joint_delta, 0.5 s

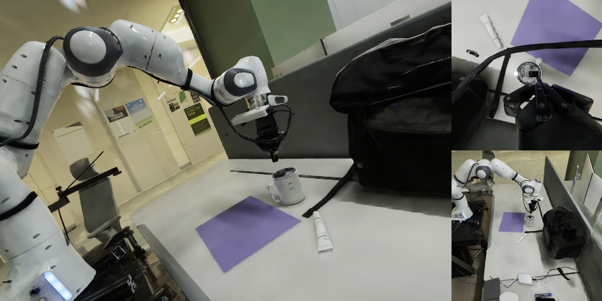R joints -8 48 3 -81 -6 120 -18, 678 -77 155, -17 -4 -98, -26 97 1, 0. Camera 172 -705 396, 47 86 -18, 77 -50 -39

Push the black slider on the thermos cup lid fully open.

R500510494461502551515499
